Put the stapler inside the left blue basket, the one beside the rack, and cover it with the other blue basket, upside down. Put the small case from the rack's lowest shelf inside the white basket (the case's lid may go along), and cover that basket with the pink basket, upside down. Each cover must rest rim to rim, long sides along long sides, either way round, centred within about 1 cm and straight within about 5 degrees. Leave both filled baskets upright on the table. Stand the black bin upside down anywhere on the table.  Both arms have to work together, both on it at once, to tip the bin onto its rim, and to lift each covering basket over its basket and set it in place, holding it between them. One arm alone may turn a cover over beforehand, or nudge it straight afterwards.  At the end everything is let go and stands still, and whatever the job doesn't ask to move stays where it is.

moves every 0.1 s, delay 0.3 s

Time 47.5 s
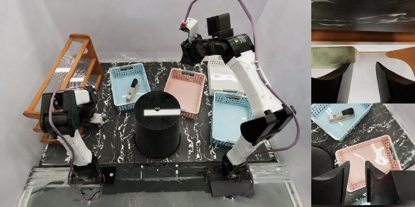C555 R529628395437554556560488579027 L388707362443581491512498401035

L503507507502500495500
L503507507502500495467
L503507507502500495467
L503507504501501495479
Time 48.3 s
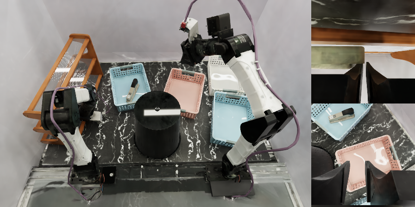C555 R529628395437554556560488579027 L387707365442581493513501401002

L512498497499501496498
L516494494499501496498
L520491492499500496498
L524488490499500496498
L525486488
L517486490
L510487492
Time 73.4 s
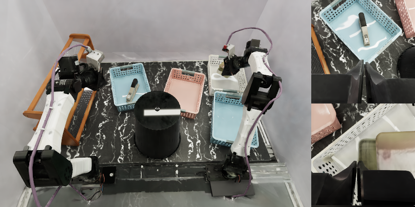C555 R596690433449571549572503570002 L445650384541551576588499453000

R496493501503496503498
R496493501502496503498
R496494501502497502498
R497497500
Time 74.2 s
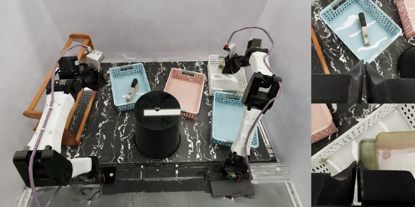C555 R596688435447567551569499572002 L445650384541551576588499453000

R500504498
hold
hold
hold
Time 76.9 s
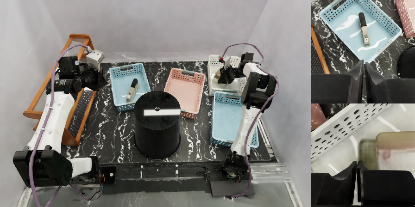C555 R596709435446567550568501573003 L445650384541551576588499453000

R500507497
R500506498
R500505498
R500503498
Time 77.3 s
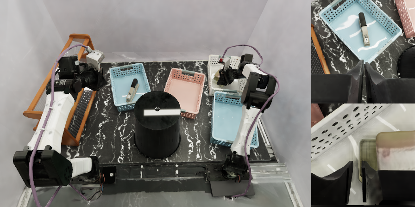C555 R596711435446568550568501573015 L445650384541551576588499453000

R500502499
hold
hold
hold
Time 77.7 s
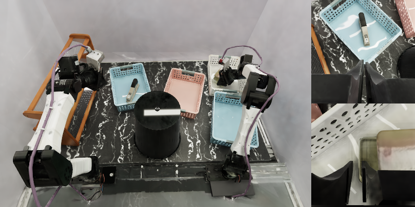C555 R596712435446568550569501573015 L445650384541551576588499453000

hold
hold
hold
R500487499
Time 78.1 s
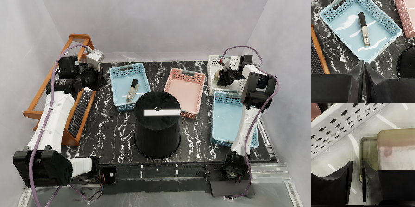C555 R596713435446568550569501573015 L445650384541551576588499453000

R501475498
R503460497
R504445499
R508435496503501499500
R510431491503503499500
R519432470502512500510
R528432454501521501510
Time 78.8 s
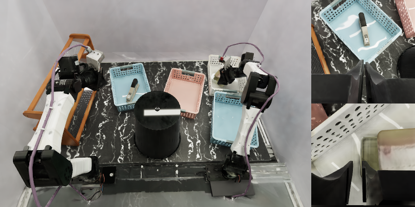C555 R597708434446569548569504572015 L445650384541551576588499453000

R533440437501530502514
R537448433504535502508
R538460435508537501511
R537468438511538500507
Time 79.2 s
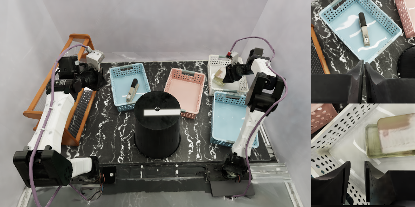C555 R602695424450570551577509563026 L445650384541551576588499453000

R540473441514539499507
R542474442517540499500
R544478445520540498500
R543483447521539497500
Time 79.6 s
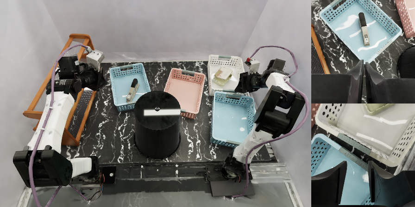C555 R611687399470569565594512531038 L445650384541551576588499453000

R534491462518531496500
R527497476514523496500
R519494494510513495500
R513492502508506495500
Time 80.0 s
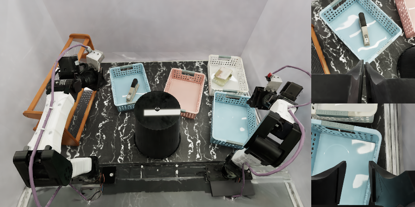C555 R622686378499561580599513491040 L445650384541551576588499453000

R510487505506503494500
R508487505506502494500
R507489503505501495500
R506490503504501495500
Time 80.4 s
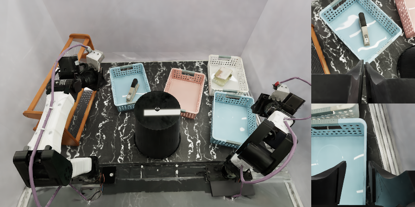C555 R626688374510556582597514478040 L445650384541551576588499453000

R505491502503501496500
R503493501502500497500
R501496501
hold
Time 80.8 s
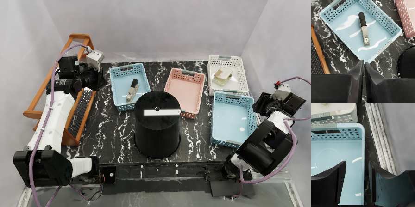C555 R627686374513553584597512478040 L445650384541551576588499453000

hold
hold
R499512499
R499523499
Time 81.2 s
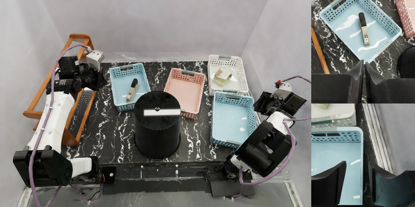C555 R628685375514551585597511478040 L445650384541551576588499453000

R499534499
R500538500
R503534502
R504528503
R505515504502500497500
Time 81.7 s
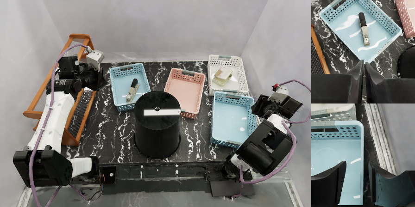C555 R627691374513552584597512477040 L445650384541551576588499453000

R505506504502500497500
R505499504502500497500
R503499503
R501502502500500500460
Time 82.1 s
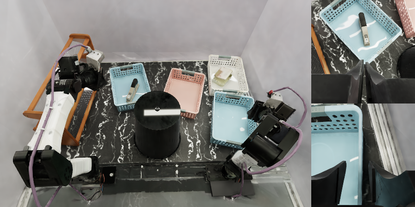C555 R626700373513553584597512477040 L445650384541551576588499453000

R500503501500500501460
R500504500499500501474
R500504499499500501494
R499504499499500501494
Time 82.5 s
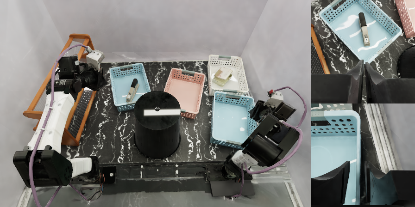C555 R628699374515551585597510477016 L445650384541551576588499453000

R499504499499500501494
R498504499
R498504498
R498504498
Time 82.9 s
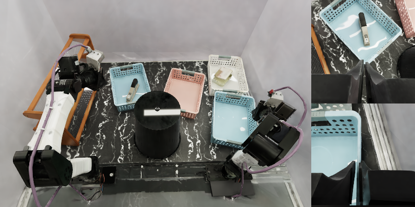C555 R628699375515550585597510477007 L445650384541551576588499453000

R498504498
R498504498
R498504498
R499504498
R498503498
R499503498
R498488498
R498473498
R494448498
R493424500
R489403505503499498494
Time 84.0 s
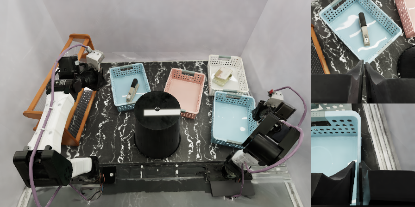C555 R628699375515551585597510477007 L445650384541551576588499453000

R482395507505498497494
R471402505503498500494
R463410501502498503494
R457414499501499504494
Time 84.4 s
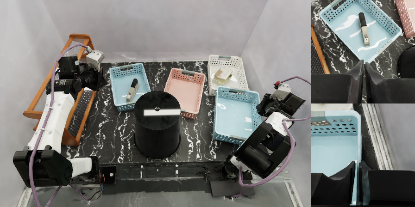C555 R627682374516553583597509476007 L445650384541551576588499453000

R453414498502499503494
R447415497503499502494
R444417495504499501494
R439422493504499502494
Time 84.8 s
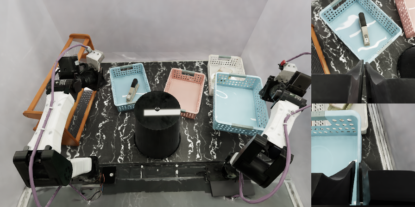C555 R618658376513554583597508479007 L445650384541551576588499453000

R437426491504499502494
R435434490503498502494
R435442489503498503494
R433452485503498503494
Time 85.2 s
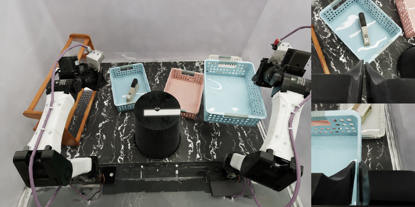C555 R600636377508554584599507486007 L445650384541551576588499453000

R433456482504498503494
R432462480505498503494
R434464479506500504494
R436471480507502504494
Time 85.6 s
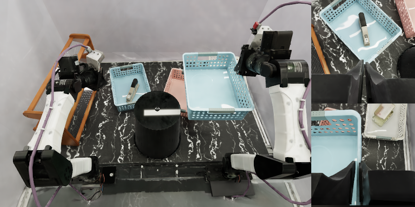C555 R576623376498556583600506499007 L445650384541551576588499453000

R437475481507504505494
R440484483508507506494
R442489486509509508494
R461496491509510509494
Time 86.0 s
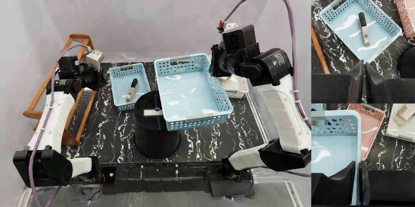C555 R549619369488558581599503512007 L445650384541551576588499453000

R478498496509511511494
R497491502509511511494
R503483504510509511494
R506477503509506509494
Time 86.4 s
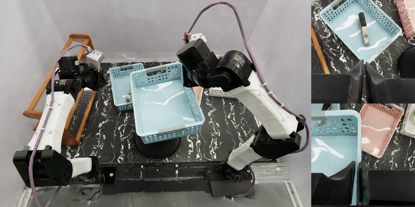C555 R528624363488559580599499515007 L445650384541551576588499453000

R506476501509505509494
R506476500508504509494
R505476500508503509494
R504477500507502509494
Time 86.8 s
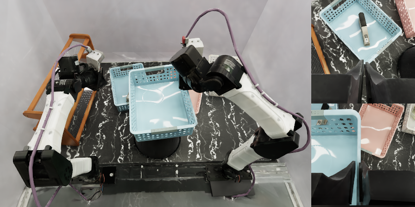C555 R527627364492558581600500509007 L445650384541551576588499453000

R502481500506502508494
R499487501504501506494
R496494501502500504494
R495498502
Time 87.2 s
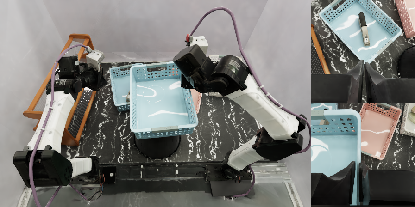C555 R529624364492554584600503507007 L445650384541551576588499453000

R496499501
R497501500
R498501500
R498501500
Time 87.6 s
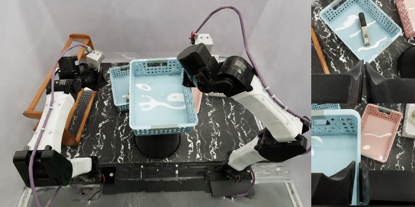C555 R529621364491550586600508506007 L445650384541551576588499453000

R498501500
R498501500
R498501500
R498502500
R498502500
R499502500
hold
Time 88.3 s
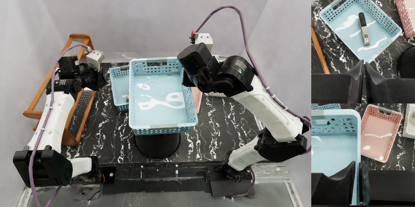C555 R528621364491550586599508506007 L445650384541551576588499453000

hold
hold
hold
R502507499
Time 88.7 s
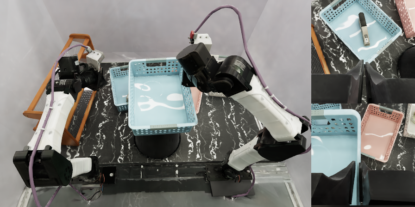C555 R528621364490551586599508507007 L445650384541551576588499453000

R504513498
R505519498
R507522496
R505517497
R503514498502500503494
R501512500502500503494
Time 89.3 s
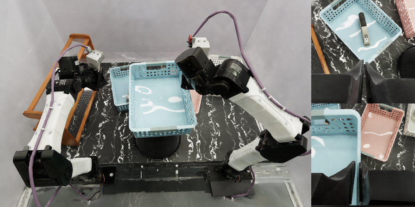C555 R528626364491552585600507507007 L445650384541551576588499453000

R501514500
R501510500
R502509500
R502508500
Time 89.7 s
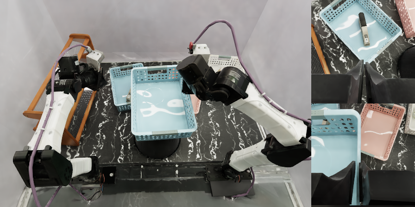C555 R529630363490551585599508507007 L445650384541551576588499453000

R502509500
R502509499499501498534
R503508499499501498534
R504507499499501497529
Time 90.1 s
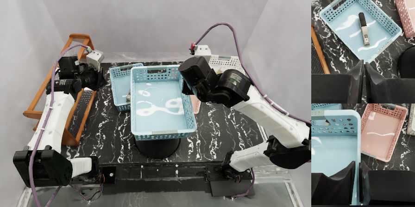C555 R529630363489550586599511507007 L445650384541551576588499453000

R504505498499500497500
R504503498
R504502498
R504501499
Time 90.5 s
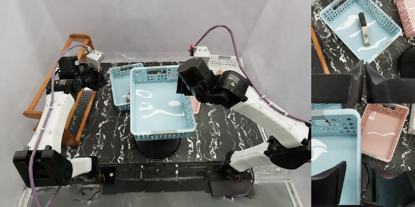C555 R528632363489550586599511507040 L445650384541551576588499453000

R504501499
R503501499
R502502499
R502502499
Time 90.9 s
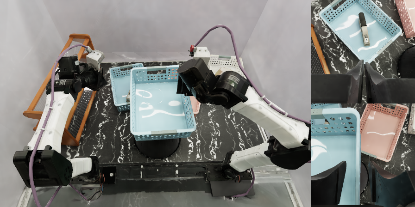C555 R528632363489550586599511507040 L445650384541551576588499453000

R502501500
hold
hold
hold
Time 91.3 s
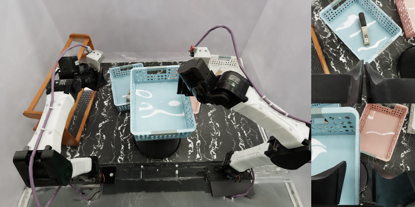C555 R529632363489550586599510507040 L445650384541551576588499453000

hold
R500488501 L503499494495498493500
R500476500 L506498488489496486500
R500463501 L512496478480491474500
R499457501 L519492471472488465500
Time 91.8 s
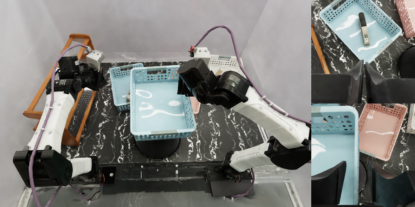C555 R529632363489551585599509507040 L445650384541551576588499453000

R504468499496501506490 L524487467467485460500
R510479497491502511490 L526485464463484458500
R517497492482505523483 L527488463459483458500
R520508489476508535490 L527490461455482458500
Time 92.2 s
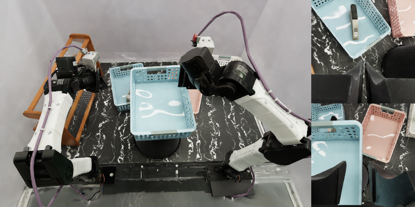C555 R528621363488549586599512507039 L447651379545555571589474464000

R518516483471510543486 L527490461453482459500
R514517476470510548492 L526488461452481461500
R505518472468510550489 L525486462451481463500
R496520472466510550494 L525485462450481464500
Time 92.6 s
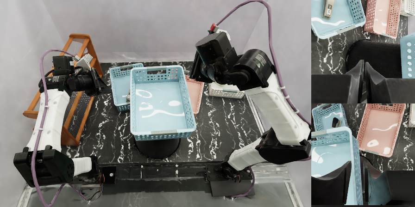C555 R537619365488557581595529494020 L453649370555559559576435495000

R488523474464510549488 L524484463448482466500
R483524476462510548493 L523484463447482467500
R479523476460509547500 L523484464445482468500
R477520477459508546500 L522483464444482470500
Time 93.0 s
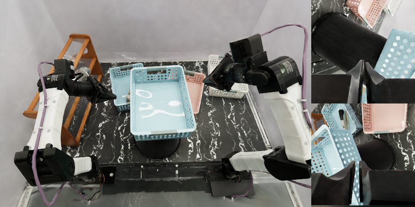C555 R547625359475570567572559464005 L459648360565562544548422540000

R474516478459507546500 L523484465443483471500
R473514479458507545500 L525486465442485473500
R471509480458506543500 L526487468450489478500
R470505482458506542500 L527487472458493482500
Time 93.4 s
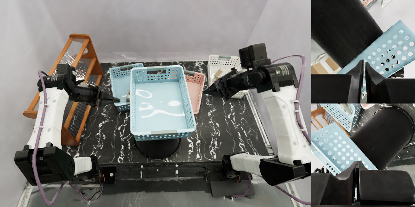C555 R547635355456578544540561431000 L464645352575559529518440578000

R469499486464503535500 L520489479471496487500
R469496489469502529500 L512491486481497490500
R477491494480501521500 L506494491487498493500
R483489495487500516500 L505495492490499494500
